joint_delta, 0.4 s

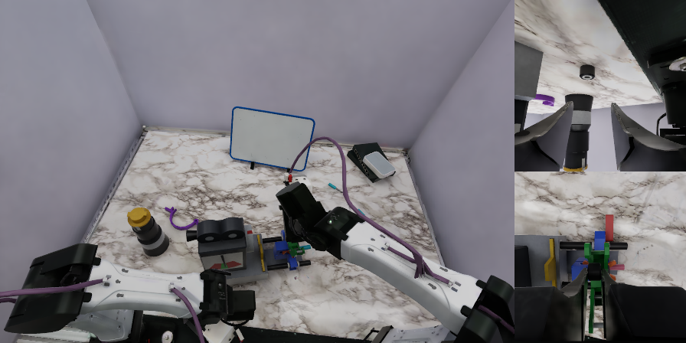R joints 46 83 64 -35 19 25, 269 -75 152, 61 17 -78, 27 -96 0, 15. L joints -79 85 46 -66 -14 43, 93 181 63, 18 30 -94, -84 54 1, 44. Camera -77 5 810, 63 4 -78, 9 -100 3

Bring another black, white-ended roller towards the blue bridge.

R496493487511496494485 L500500500499500500499
